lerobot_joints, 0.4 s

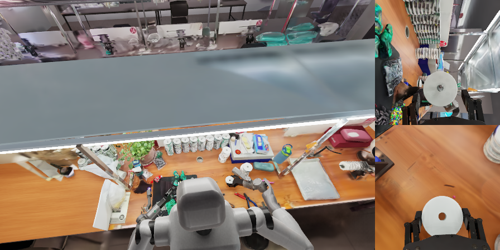R joints -31 47 6 -103 15 18 42, 326 -288 44, 46 51 -73, 74 -67 0, 67. L joints 50 29 -6 -114 -100 38 -26, 259 141 159, 68 -73 -7, 10 0 99, 72. Camera -80 50 1267, 63 -4 -77, -9 -100 -3
{"right_j1.pos": -31.1, "right_j2.pos": 47.5, "right_j3.pos": 5.8, "right_j4.pos": -102.6, "right_j5.pos": 14.5, "right_j6.pos": 18.5, "right_j7.pos": 41.8, "right_grip.pos": 92, "left_j1.pos": 50.4, "left_j2.pos": 28.7, "left_j3.pos": -6.3, "left_j4.pos": -113.9, "left_j5.pos": -100.3, "left_j6.pos": 37.6, "left_j7.pos": -26.2, "left_grip.pos": 99}

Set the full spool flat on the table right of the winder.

{"right_j1.pos": -27.7, "right_j2.pos": 45.9, "right_j3.pos": 2.1, "right_j4.pos": -99.7, "right_j5.pos": 13.1, "right_j6.pos": 17.6, "right_j7.pos": 40.8, "right_grip.pos": 75, "left_j1.pos": 47.9, "left_j2.pos": 26.7, "left_j3.pos": -3.0, "left_j4.pos": -114.5, "left_j5.pos": -99.4, "left_j6.pos": 36.0, "left_j7.pos": -23.4, "left_grip.pos": 100}
